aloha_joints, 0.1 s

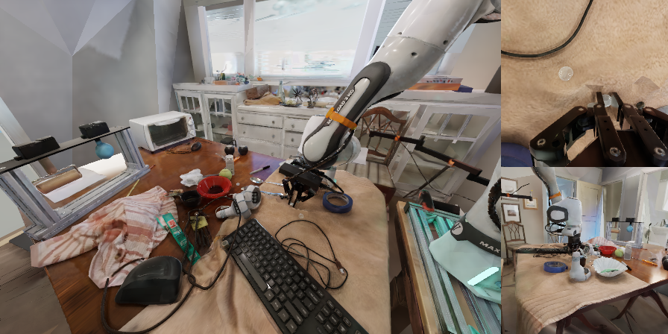R joints -3 18 5 -143 31 167 67, 490 21 28, 12 16 -98, 99 -9 11, 16. Camera 360 544 498, 46 -73 -51, -85 -52 -2
[-0.044, 0.311, 0.088, -2.497, 0.535, 2.913, 1.166, 0.19]

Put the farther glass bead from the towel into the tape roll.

[-0.034, 0.268, 0.057, -2.515, 0.498, 2.859, 1.188, 0.01]
